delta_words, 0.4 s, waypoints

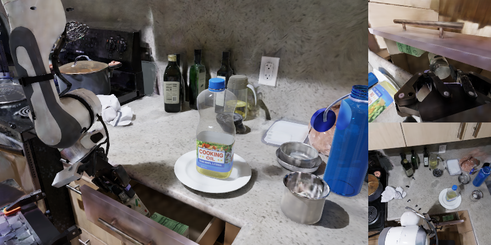R -169 518 626, 61 79 -7, -69 58 44, 44. Camera 624, 0 42 91, 100 0 0

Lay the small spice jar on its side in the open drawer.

R down 4 near 6 cw 1 tipleft 1 close 40
